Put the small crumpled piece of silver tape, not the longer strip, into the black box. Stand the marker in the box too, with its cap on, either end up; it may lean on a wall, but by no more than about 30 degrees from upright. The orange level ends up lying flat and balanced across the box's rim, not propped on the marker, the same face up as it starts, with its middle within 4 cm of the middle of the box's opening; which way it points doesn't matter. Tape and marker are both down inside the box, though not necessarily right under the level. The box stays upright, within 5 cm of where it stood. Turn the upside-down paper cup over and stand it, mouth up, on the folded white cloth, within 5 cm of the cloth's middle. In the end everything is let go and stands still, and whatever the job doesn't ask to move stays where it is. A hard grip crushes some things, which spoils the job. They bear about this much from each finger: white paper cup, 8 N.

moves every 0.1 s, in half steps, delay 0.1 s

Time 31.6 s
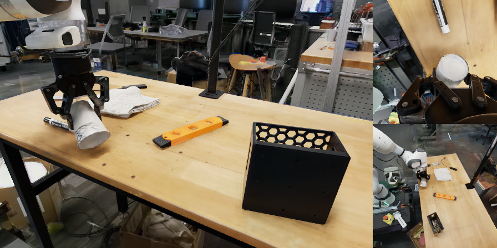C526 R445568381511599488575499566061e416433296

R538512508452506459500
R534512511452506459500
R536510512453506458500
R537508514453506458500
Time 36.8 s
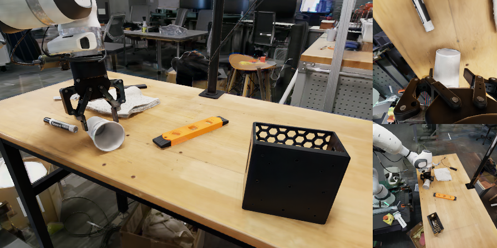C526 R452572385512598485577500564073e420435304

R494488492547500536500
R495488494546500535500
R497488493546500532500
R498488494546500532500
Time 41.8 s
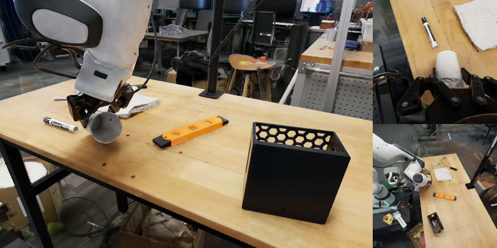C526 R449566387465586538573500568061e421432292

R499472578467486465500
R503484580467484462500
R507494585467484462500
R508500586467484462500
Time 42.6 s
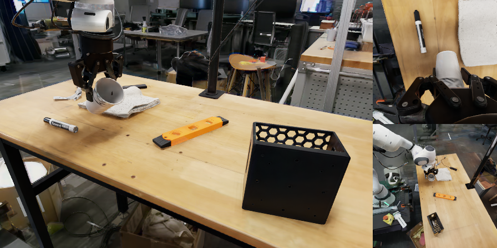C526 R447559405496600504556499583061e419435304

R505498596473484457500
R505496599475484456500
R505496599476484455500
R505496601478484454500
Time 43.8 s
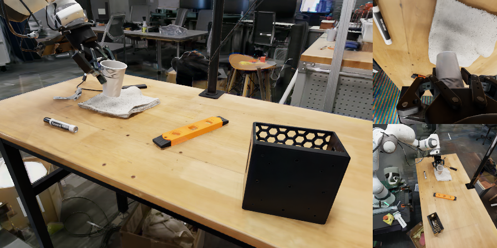C526 R446557435556580480530502595061e410454338

R503504554498492476500
R501510546499494480500
R502514537499496483500
R502516532499496483500
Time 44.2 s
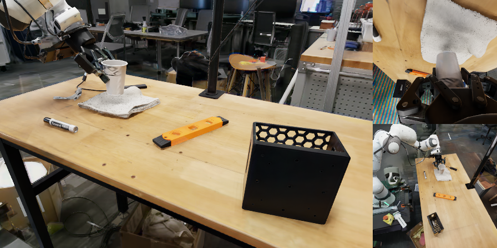C526 R447558440565574481526502597061e407460343

R499518531500496484500
R499518531502496483500
R498518530502496483500
R499512527503498487500
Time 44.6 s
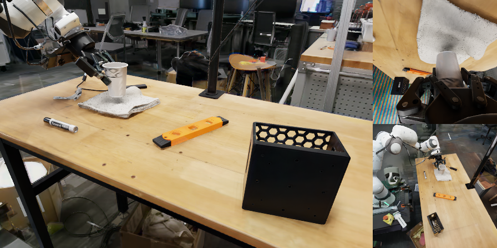C526 R447560442570569481524502597061e406463345

R498508522502498490500
R499504521502500493500
R499500518503500495500
R499500518503500495500
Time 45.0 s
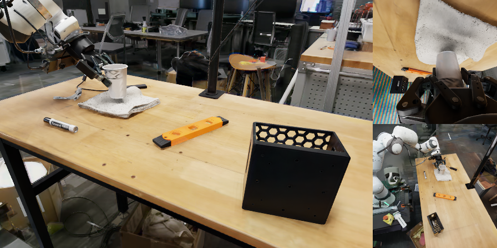C526 R447561442571567481523503597061e405465347

R497502518503500495500
R497504515
R496504511
R497504505
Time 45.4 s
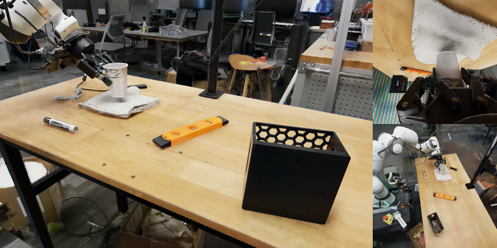C526 R447561444573566482523501597061e404466348

hold
hold
hold
hold
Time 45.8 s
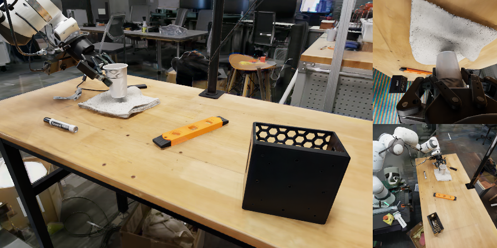C526 R447562445573566482523500597061e404467348

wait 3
R503510497
R503518497
R502522499
R502526499
R500528500
R501524502
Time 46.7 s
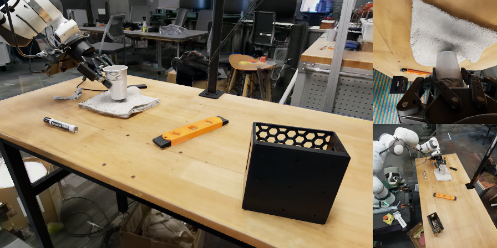C526 R447563444573566481524501597061e404468349

R500524503
R501526504
R501522504
R501520507
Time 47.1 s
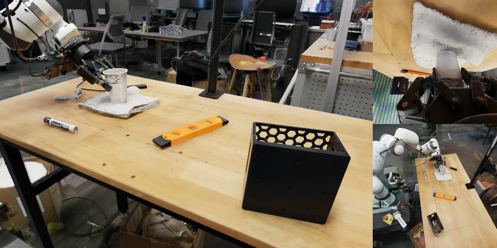C526 R447566444573565481524501597061e404469349

R501516507
R502514509504496502527
R500512510504496502527
R500512510503496503525
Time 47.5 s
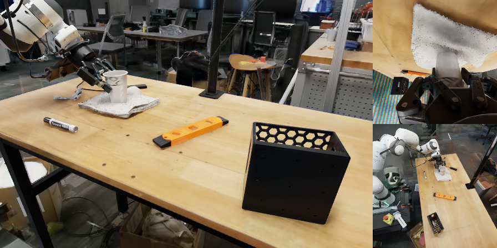C526 R447566444574565481524501597067e404469350

R499512506503498503515
R500510503503498503507
R500506500
hold
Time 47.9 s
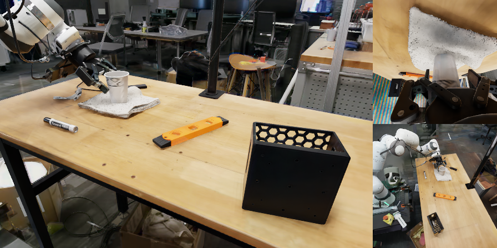C526 R447568445573566482523500597087e404469350

hold
R499496496
R499496496
R500496497
R500496497
R500494497
R500494497
R500496497
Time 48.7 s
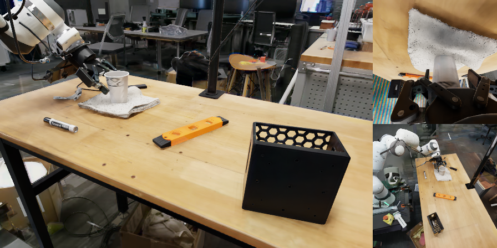C526 R447568445573566483523500597087e405469350

hold
hold
hold
hold
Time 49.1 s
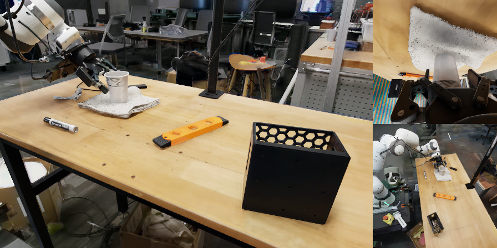C526 R447568445573566483523500597087e404469349

hold
R479480506
R459462510
R434436517
R415418519
R406406517
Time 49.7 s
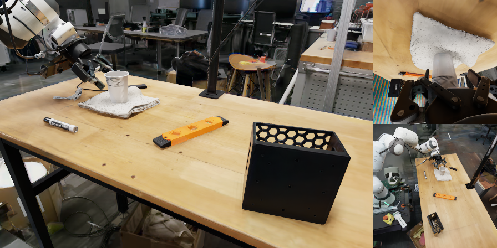C526 R442563446573567485522498598087e403467348

R404404515494504502500
R433438490497506518500
R462470466499508534500
R489496445502510547460
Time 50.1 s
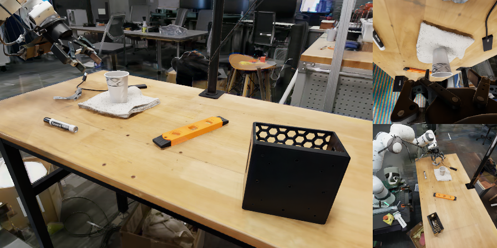C526 R429551448571569486522496597087e400465346

R502510432504508553460
R504514425508506555460
R499516419510504556469
R492516414511504555478
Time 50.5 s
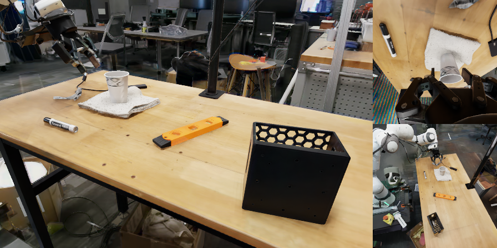C526 R430552442552584487529498596061e407455338

R489514414511502555488
R489514416513502554500
R489514419516502554500
R490512421516504554500
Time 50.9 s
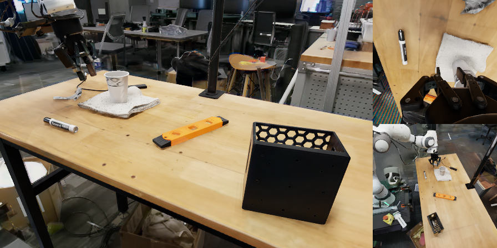C526 R430555432527596492533499595044e414445327

R491512422517504553500
R492510427519502552500
R492510429519502552500
R492508432521502552500
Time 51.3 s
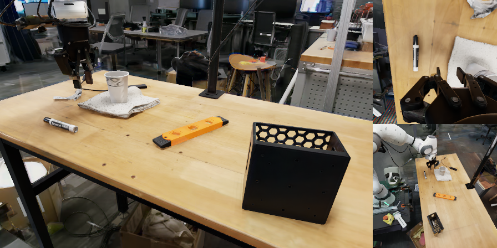C526 R430558421501600500536500593044e417439315

R491508435523504551500
R492506439525504550500
R494506441525504550500
R493506444525502550500
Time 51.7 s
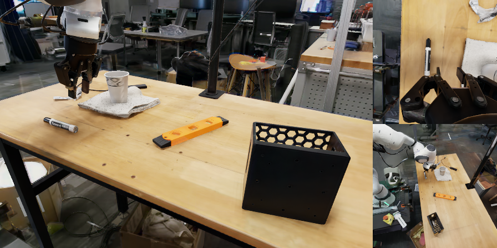C526 R429560410475596510540501592044e419436307

R494506448525502547500
R494500467519500533500
R490496472518500532500
R484490480516498533500
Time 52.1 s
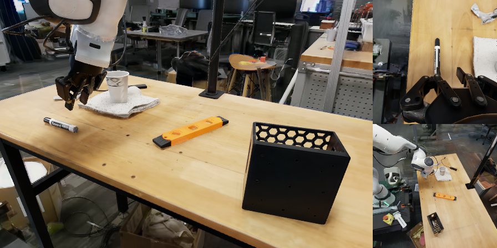C526 R431564402457588520544500590044e420434303

R483490483518498535500
R490488490515498529500
R490490498514498524500
R491492505515498521500
